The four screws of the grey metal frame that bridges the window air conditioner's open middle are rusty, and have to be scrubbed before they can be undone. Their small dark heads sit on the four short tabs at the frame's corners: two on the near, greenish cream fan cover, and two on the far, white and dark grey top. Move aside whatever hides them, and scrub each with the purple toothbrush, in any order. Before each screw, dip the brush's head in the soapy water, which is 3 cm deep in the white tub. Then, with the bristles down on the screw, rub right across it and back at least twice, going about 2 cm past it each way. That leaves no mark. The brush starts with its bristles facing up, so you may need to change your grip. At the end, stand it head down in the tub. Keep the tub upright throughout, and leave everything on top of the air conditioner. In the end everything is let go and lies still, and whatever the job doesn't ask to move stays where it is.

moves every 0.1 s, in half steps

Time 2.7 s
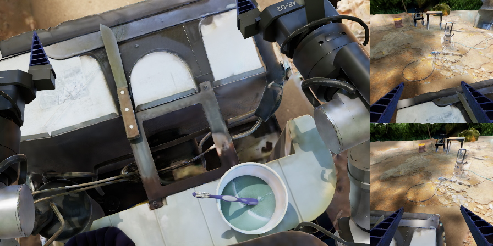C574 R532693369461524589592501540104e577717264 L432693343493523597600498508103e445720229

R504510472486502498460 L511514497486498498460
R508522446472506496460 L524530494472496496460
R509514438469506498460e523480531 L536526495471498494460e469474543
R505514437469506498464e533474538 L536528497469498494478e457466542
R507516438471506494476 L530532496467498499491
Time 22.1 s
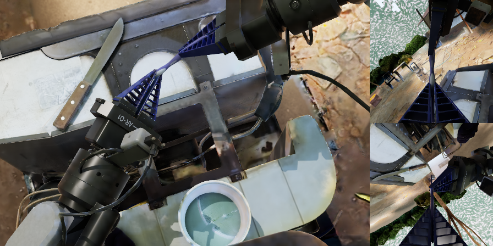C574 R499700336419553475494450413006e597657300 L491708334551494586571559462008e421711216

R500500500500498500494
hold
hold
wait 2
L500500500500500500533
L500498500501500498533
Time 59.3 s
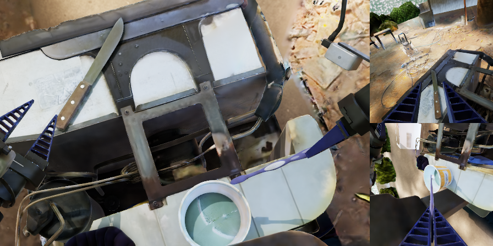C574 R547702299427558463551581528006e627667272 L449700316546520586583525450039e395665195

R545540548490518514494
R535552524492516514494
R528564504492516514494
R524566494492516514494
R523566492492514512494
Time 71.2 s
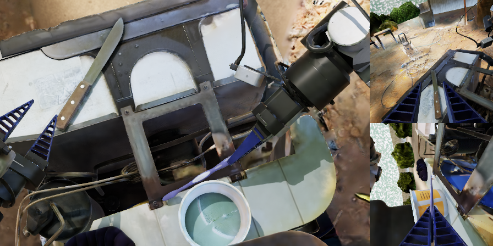C574 R520736301426536443528593522006e596688290 L449700316546520586583525450039e395665195

R499518496498500501494
R502518494
R504512495
R503510497
R501510498
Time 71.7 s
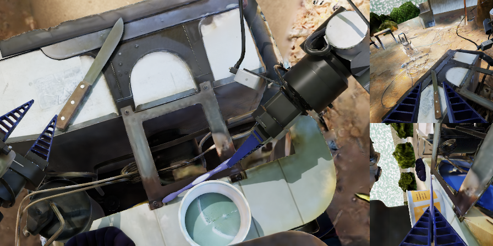C574 R519738300425534443527594521006e595690290 L449700316546520586583525450039e395665195

R501508498e496492505
R501506498e498492506
R504506501
R504504501
R504502501
R504502501
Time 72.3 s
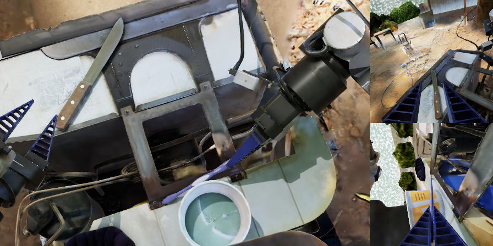C574 R519739300425534443527594521006e595689291 L449700316546520586583525450039e395665195

hold
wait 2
R502496501
R504492501
R489492495
R474494491
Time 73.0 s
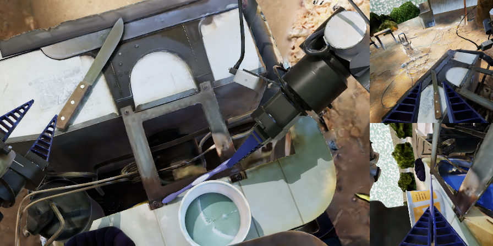C574 R519738300426535443528594521006e595689291 L449700316546520586583525450039e395665195

R464496486
R461498485
R451506481
R444510478
R488506492
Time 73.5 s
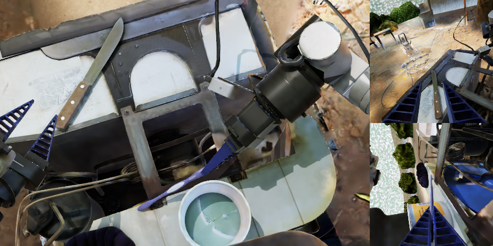C574 R508739297425535443528594521006e592691291 L449700316546520586583525450039e395665195

R535498508
R559500520
R561502521
R539502515
R519496507
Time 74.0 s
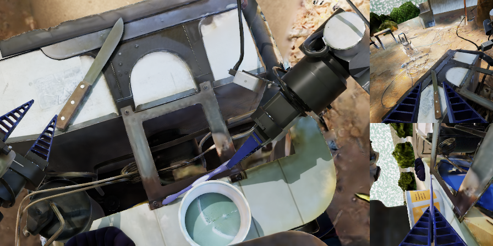C574 R520739300426535443528594521006e595689291 L449700316546520586583525450039e395665195

R492494498
R477496494
R464496488
R461498485
R451504481
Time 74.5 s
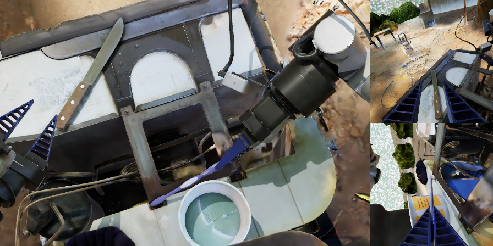C574 R513738298425535443528594521006e594689291 L449700316546520586583525450039e395665195

R442508478
R486504492
R535498508
R559500520
R561504521
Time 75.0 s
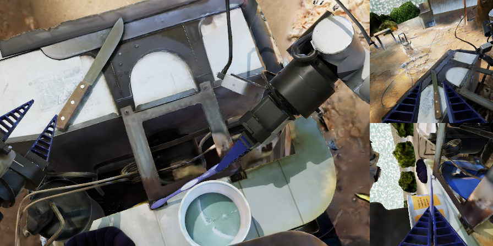C574 R514739298426534442527594522006e594689291 L449700316546520586583525450039e395665195

R539502515
R518496509
R492494498
R477494494
R466496489e492496506
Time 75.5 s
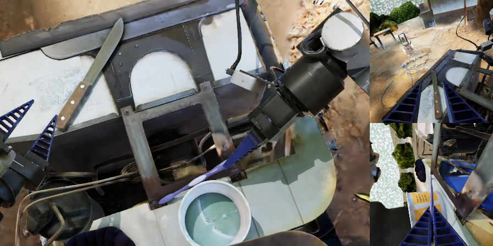C574 R517738299425535443528594521006e595689291 L449700316546520586583525450039e395665195

R461498485e490498506
R453504483
R444508478
R488506492
R535498508
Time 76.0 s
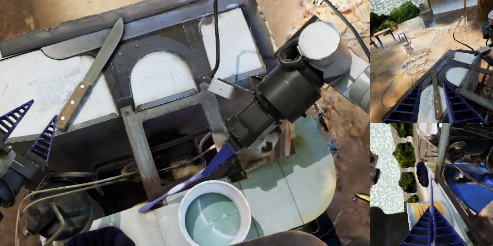C574 R510739297426534443527594521006e593689291 L449700316546520586583525450039e395665195

R555498519
R551502518
R543504516
R527474516
R514440516
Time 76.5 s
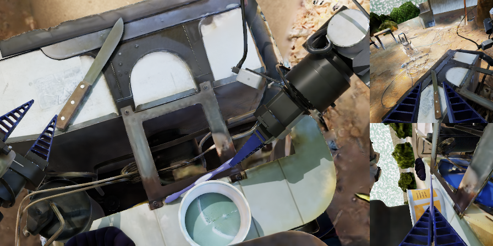C574 R520738300426535443529594521006e596687291 L449700316546520586583525450039e395665195

R504452509
R498482501
R497496497
R497496497
R497496497
R497496497
R499496498
hold
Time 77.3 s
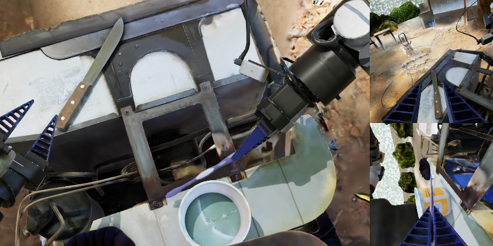C574 R521732302426535443528594521006e598683292 L449700316546520586583525450039e395665195

hold
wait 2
R500454515506500491494
R502408530514500481494
R505382535522498479494
R509384521523496477494
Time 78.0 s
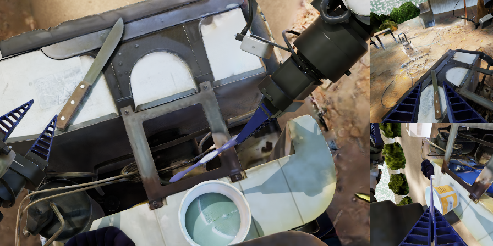C574 R522717306430547446538588527006e602673294 L449700316546520586583525450039e395665195

R528414487520498481494
R545442456516498486494
R551468443509498488494
R544478446509498490494
R541492443509500488494
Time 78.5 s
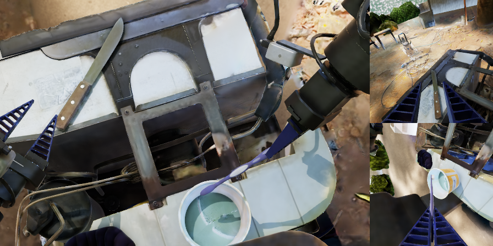C574 R532701295439563453550577539006e616656287 L449700316546520586583525450039e395665195

R537498440509500488494
R509526451510498486494
R485550465512498487494
R472558472509496490494
R472552480506496491494
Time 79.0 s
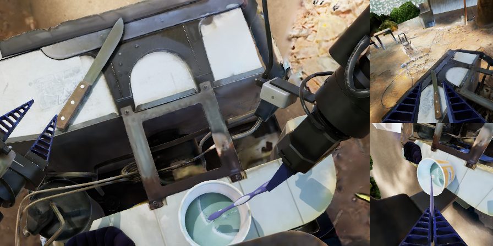C574 R532711286447574458558567546006e620652283 L449700316546520586583525450039e395665195

R480536488506498493494
R486530492504500495494
R487530494503500497494
R489526493
R491522495502498499494
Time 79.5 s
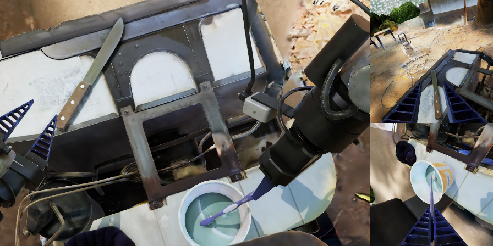C574 R528718284450577460560564548006e618656285 L449700316546520586583525450039e395665195

R493520496e492520506
R495514496501500498494
R496514499
R498514499
R498516499
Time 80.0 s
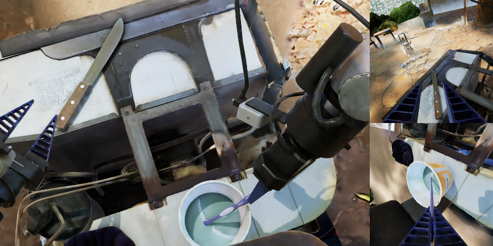C574 R527722283451578460561563548006e617659286 L449700316546520586583525450039e395665195

R500514500
R499508502
R499504502
hold
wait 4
R501500502500500500534
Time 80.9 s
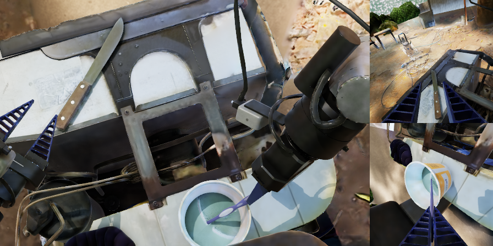C574 R527723283451578460561563548006e616660286 L449700316546520586583525450039e395665195

R501500502500500500534
R500500500500500500524
R500500500500500500506
hold
hold
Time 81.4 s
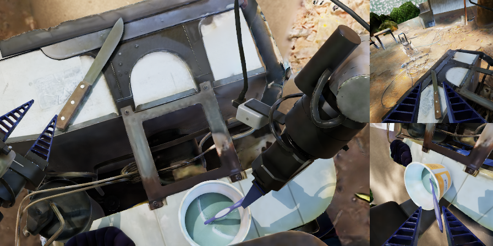C574 R527723283451578461561563548039e617659286 L449700316546520586583525450039e395665195

hold
R524462519
R546426535
R554412554
R554412552
R532448536
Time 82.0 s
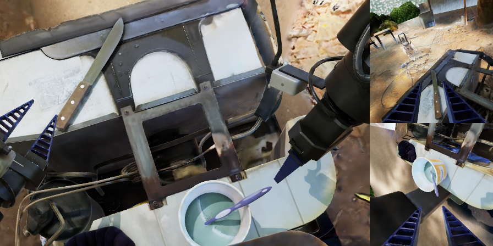C574 R537707290451577459560563548039e620651283 L449700316546520586583525450039e395665195

R508484515
hold
hold
hold
hold
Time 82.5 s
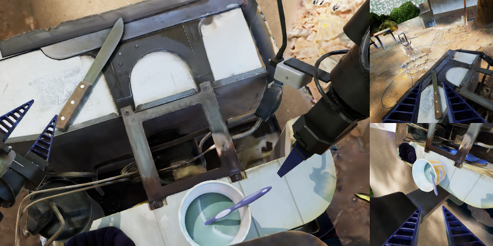C574 R538705292451578460561563548039e620650283 L449700316546520586583525450039e395665195

hold
hold
hold
hold
hold
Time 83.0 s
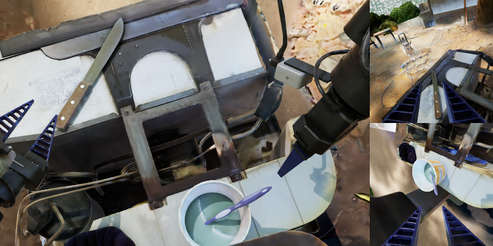C574 R538705292451578461561563548039e620650283 L449700316546520586583525450039e395665195

hold
hold
hold
hold
hold
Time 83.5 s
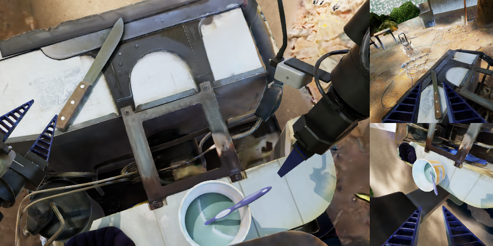C574 R538705292451578461561563548039e620650283 L449700316546520586583525450039e395665195

done
